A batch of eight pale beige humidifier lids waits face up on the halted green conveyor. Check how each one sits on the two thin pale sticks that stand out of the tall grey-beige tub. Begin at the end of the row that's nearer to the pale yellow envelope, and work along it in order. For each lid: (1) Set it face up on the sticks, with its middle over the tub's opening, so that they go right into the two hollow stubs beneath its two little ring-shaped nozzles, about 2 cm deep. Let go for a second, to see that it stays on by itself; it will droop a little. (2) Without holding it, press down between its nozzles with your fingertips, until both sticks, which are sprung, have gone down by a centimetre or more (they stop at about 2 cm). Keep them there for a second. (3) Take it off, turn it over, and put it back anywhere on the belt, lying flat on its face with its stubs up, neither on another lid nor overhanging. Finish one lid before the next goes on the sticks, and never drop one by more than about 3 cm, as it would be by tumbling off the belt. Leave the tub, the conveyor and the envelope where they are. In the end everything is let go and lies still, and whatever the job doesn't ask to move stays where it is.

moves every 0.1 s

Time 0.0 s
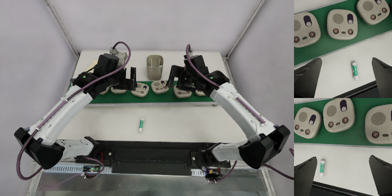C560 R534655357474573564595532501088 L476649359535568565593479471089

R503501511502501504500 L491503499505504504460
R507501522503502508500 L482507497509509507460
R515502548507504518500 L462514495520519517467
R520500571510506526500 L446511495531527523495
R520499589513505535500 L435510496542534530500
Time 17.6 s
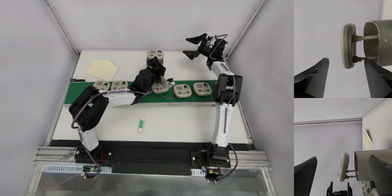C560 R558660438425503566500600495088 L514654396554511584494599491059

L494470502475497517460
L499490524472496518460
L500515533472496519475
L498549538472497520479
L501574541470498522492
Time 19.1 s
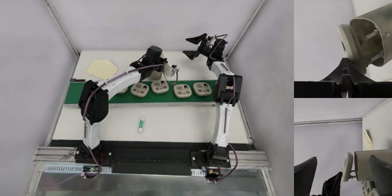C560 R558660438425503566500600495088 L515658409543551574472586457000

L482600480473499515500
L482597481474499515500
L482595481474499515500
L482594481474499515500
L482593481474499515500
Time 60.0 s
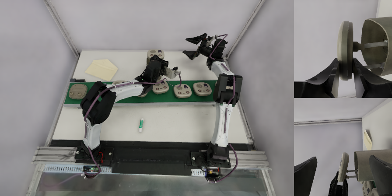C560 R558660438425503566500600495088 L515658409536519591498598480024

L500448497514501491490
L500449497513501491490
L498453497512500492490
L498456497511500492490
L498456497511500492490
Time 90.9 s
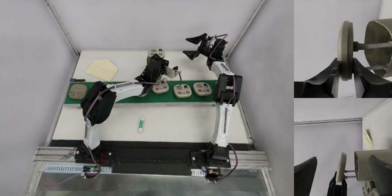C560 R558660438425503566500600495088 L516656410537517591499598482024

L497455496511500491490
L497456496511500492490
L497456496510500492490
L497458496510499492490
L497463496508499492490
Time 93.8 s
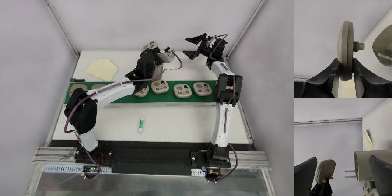C560 R558660438425503566500600495088 L503635401522509597560577479024

L442511460475469436490
L442527461476467437490
L442535461478466437490
L439538462483463437490
L437538462486461436490
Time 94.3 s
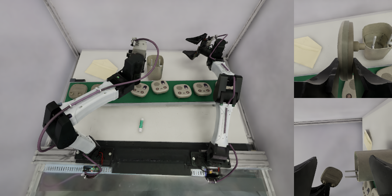C560 R558660438425503566500600495088 L484638387500523597600508498024

L436540462491459436490
L438542463494458436490
L437549463498456437490
L437553464500454438490
L440557467502454442490
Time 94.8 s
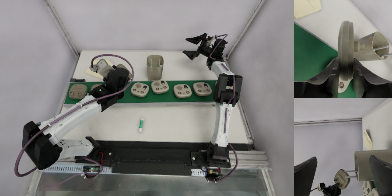C560 R558660438425503566500600495088 L463652373479537591567438540024

L443558471504455446490
L462552486504465462490
L478544500502475476490
L491531509501484489490
L496523511501489495490
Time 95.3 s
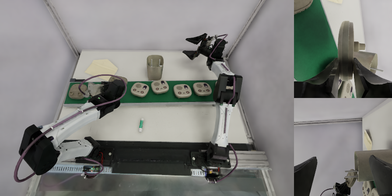C560 R558660438425503566500600495088 L455667370469546583521418553024

L496520509501492500490
L495518507500494502490
L492516504499495504490
L490514500499495505490
L488512498498495505490
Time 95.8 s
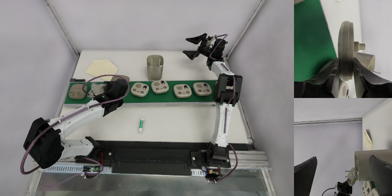C560 R558660438425503566500600495088 L458669373469545584516416551024

L487512497498495505490
L487513496497496506490
L487513496497496506490
L488512497497496506490
L490509498498497505490
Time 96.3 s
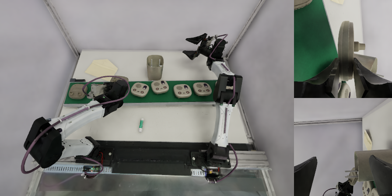C560 R558660438425503566500600495088 L456671373466545583517417553024

L493505498498498504490
L496503498
L498501498
hold
hold
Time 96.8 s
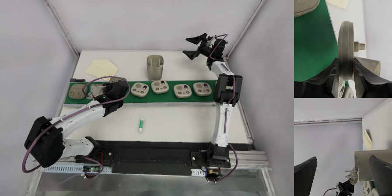C560 R558660438425503566500600495088 L454672372463545581518418554024

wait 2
L501498500
L501498501
L501498501
L502498501
L501498501
L501498501
L501498501
L502498501
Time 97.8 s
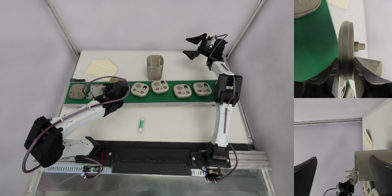C560 R558660438425503566500600495088 L454673372463546581519418555024

L502498501
L502498501
L502506501
L502515501502500499490
L502524501
L501535500
L501533499501500500522
L502525499502500499522
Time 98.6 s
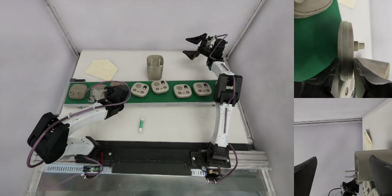C560 R558660438425503566500600495088 L454681372463545581519418554034

L502517498503500498519
L502516495
L501518490
L500519485
L501515477
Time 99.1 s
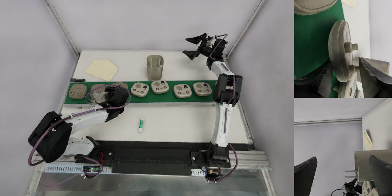C560 R558660438425503566500600495088 L454684370464544583517416552045

L499511470
L500505467497503507500
L499502466496507513500
L503502468491518529500
L506503468488529543500
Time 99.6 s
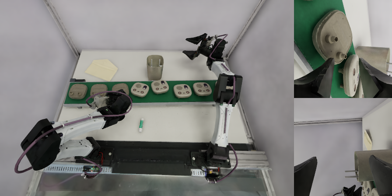C560 R558660438425503566500600495088 L459680362471541587529417548045

L510505469486537557500
L512506469487542565500
L513509472489543570500
L513509476492544572500
L512507481497544572500
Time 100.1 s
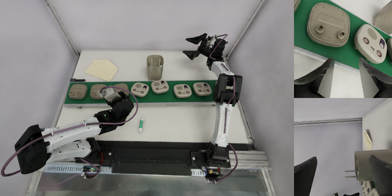C560 R558660438425503566500600495088 L467676354489535593590465524045

L513506484500545571500
L514506487504545570500
L517505490507546569500
L517505494511546568500
L518504498514546567500
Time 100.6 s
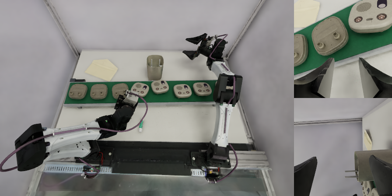C560 R558660438425503566500600495088 L472676350511530595588542477045

L519503502519546566500
L521503504522547565500
L521505507526546563500
L522505510528545560500
L527507514525537546500
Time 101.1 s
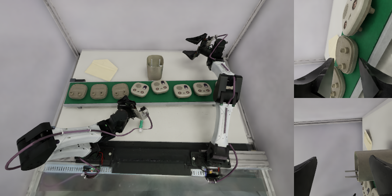C560 R558660438425503566500600495088 L475680353534528590518592465045

L534507515520531533500
L537504511514522518500
L532501507509516507500
L527496506507511500500
L525494507505508496500
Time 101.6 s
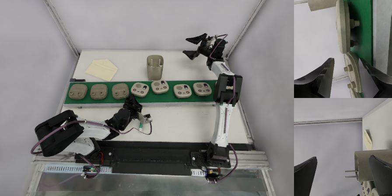C560 R558660438425503566500600495088 L482685357543529585488596474045

L521493505504506495500
L516492503503505495500
L512491501502505495500
L511493500501505496500
L511495499501505497500
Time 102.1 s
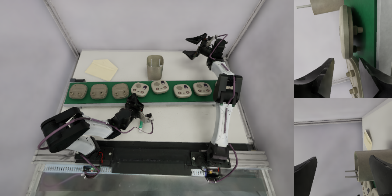C560 R558660438425503566500600495088 L484685358545526585488596477045

L510495499501504497500
L509496500501504497500
L507498500500503498500
L505500499
L501502499
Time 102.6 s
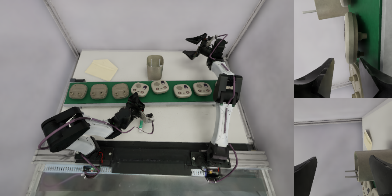C560 R558660438425503566500600495088 L487683358549524584490597478045

L500502500
L499502500
L499502500
L499502500
L499502500
L498502500
L499502500
L499502500
L499502500
L499502500
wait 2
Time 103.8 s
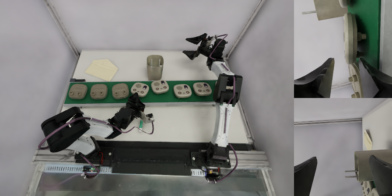C560 R558660438425503566500600495088 L487683358549524584490597478045

hold
L500506502
L501511504500500498500
L501513508
L502509511501500495500
L504497513503500494500
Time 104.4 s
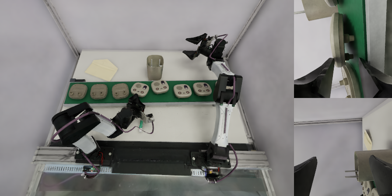C560 R558660438425503566500600495088 L487689361548527584489596475044

L506493515502501495500
L506493515502502497500
L506493515501502497500
L506496515
L507496514
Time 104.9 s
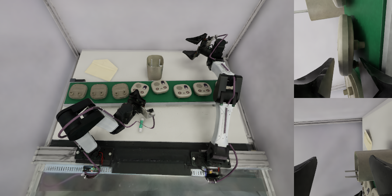C560 R558660438425503566500600495088 L488688367548524584493597476044

L506498509
L504500504
L502501500
hold
hold
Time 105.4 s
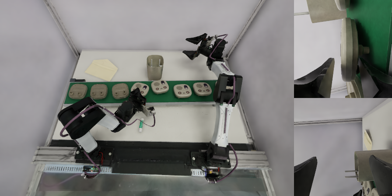C560 R558660438425503566500600495088 L489687369549524584493597476044

hold
L500500500501501501468
L500499499501500501468
L500499499501500501476
L500497500501500501489
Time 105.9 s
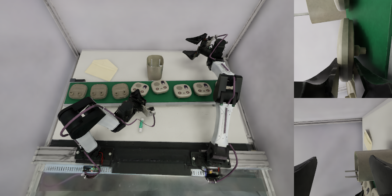C560 R558660438425503566500600495088 L489688369550524583493597476024

L500486500501500501489
L500474500501500500489
L499451501
L499430503502499499490
L498410516505495497490
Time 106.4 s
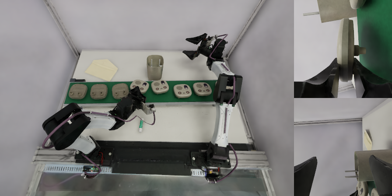C560 R558660438425503566500600495088 L489675369550524583492597477024

L495405526506491498490
L498416539505487501490
L501427547504485503490
L512438556505484503490
L521446564505483504490
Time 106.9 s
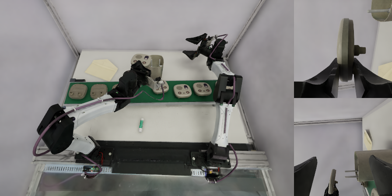C560 R558660438425503566500600495088 L494642387539514591499599485024

L532459569505483503490
L538466571506483503490
L536479559507485502490
L532490547507487501490
L519505521505491501490
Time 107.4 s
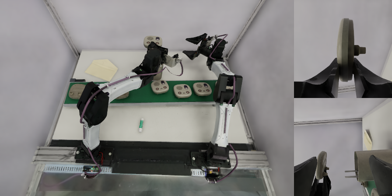C560 R558660438425503566500600495088 L511639414524512596497599488024

L511511504504494500490
L504506492504496498490
L504499489506497496490
L504500490506498496490
L503503491505498497490
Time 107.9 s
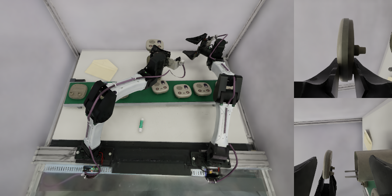C560 R558660438425503566500600495088 L513644414521512597495599489024

L501501493505498497490
L501499495504498497490
L501496495504498497490
L500493495504499497490
L501493495504499498490
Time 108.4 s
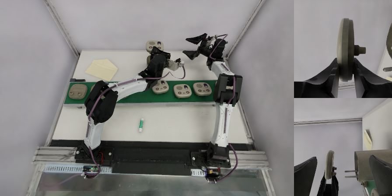C560 R558660438425503566500600495088 L513646414520511597496599489024

L501493495504499498490
L501493496503499498490
L500494497502499498490
L499495498
L498497500
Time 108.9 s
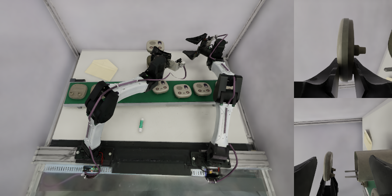C560 R558660438425503566500600495088 L514645413520508598498600492024

L498499500
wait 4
L499498500
L501503498501500500490
L502507497
L503512496502500500490
L504514495503500500490
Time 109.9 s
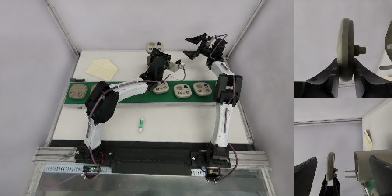C560 R558660438425503566500600495088 L513647412519508598497600492024

L505514495504500499490
L506516496504500499490
L506513498
L505511500
L504508501
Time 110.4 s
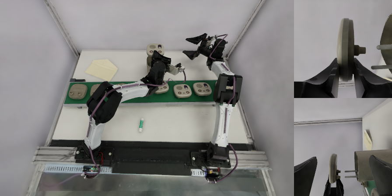C560 R558660438425503566500600495088 L514650410519504598499600496024

L503507501
L503508501
L503508501
L502507500
L502504500
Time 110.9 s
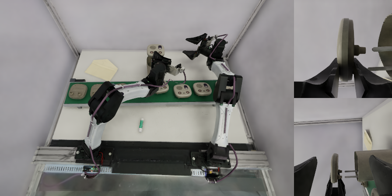C560 R558660438425503566500600495088 L515652410519504598498600496024

L500504500
L500507500
L500512500
L500517500
L500521500
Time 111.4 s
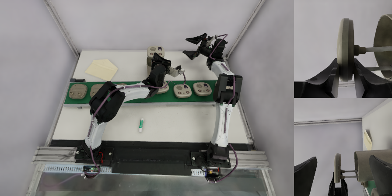C560 R558660438425503566500600495088 L515655410519504598498600496024

L500521500
L500510500
L500498500
hold
hold
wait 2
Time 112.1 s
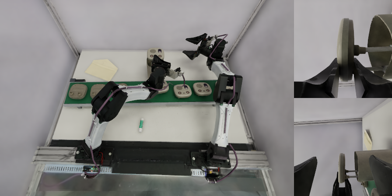C560 R558660438425503566500600495088 L515658410519503598498600497024

L500499500499500501540
L500498500499500501540
L500498495499500501534
L501498490
L501498491
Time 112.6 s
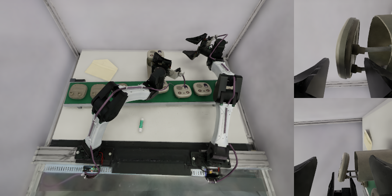C560 R558660438425503566500600495088 L515658409519504598498600497063

L499498492
L496497495
L494496497
L494496498
L494495498
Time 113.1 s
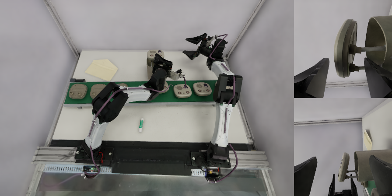C560 R558660438425503566500600495088 L516659408520504598497600496063

L496495487
L499494477
L502489468496503500500
L507484464493506501500
L505475476483513504500
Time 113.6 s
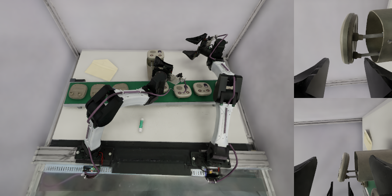C560 R558660438425503566500600495088 L516655399522508597495600493063

L502468491474517506500
L502483511470520509460
L500497527470519510460
L499525533471518513460
L502547533471517515475
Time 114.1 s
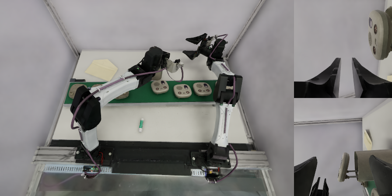C560 R558660438425503566500600495088 L513638405537530588487595473015

L509560526474515514479
L512566519477513512492
L510564509483510510500
L510555504488508507500
L505552499489505506500
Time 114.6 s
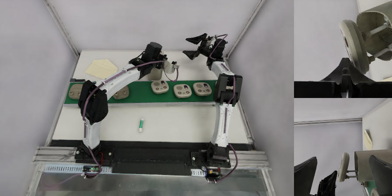C560 R558660438425503566500600495088 L514654410541551575473586457000

L500559496488503506500
L495571492485502508500
L492582488482502510500
L490588485479502512500
L488594483476502514500
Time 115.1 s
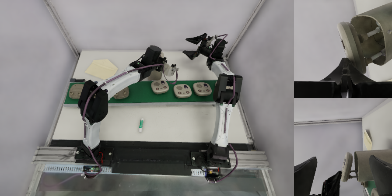C560 R558660438425503566500600495088 L514658409542551575473586457000

L488590483476502514500
L488587483477501514500
L489585484477501513500
L488584484477501514500
L488583484477501513500
L489583484477501513500
L489583484477501514500
L489583484477501514500
L488583484478501514500
L488583484477501514500
L488583484477501514500
L488583484477501514500
L489583484478501514500
L489583484478501514500
L488583484477501514500
L488583484477501514500
L490571486480501512500
L491559488483501510500
L494531492490501505500
L497502496496501500500
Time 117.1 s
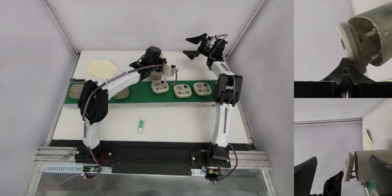C560 R558660438425503566500600495088 L514659409543551575473586457000

L500475500502501496500
L502451504508501492500
L502437502508501492500
L502425500507500492500
L501437476511496488500
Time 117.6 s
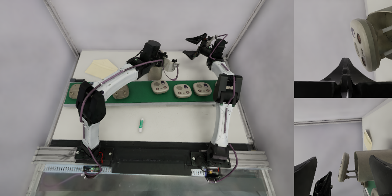C560 R558660438425503566500600495088 L515644409545544578478590462000

L500458452513493485500
L499504450514489485540
L507531463515487485540
L506543492514485487540
L500547509511484489513
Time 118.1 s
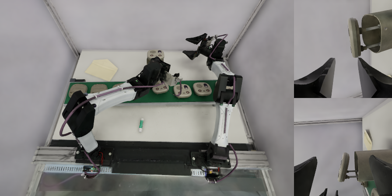C560 R558660438425503566500600495088 L515649391542529586488596474044

L499528520509487490509
L502515522507491491500
L503507522504495493500
L504507522503497494500
L503507520501498496500
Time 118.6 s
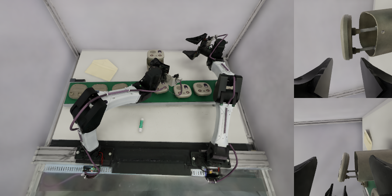C560 R558660438425503566500600495088 L514655396536522591494598479050

L504505517501498496500
L506502512501499496500
L508499510501500496500
L508500510501500496500
L507501510501500496500
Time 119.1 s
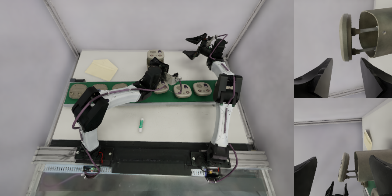C560 R558660438425503566500600495088 L514655398535521591495598479050

L507503514501500497500
L504506518
L503506521
L503504522
L504503521
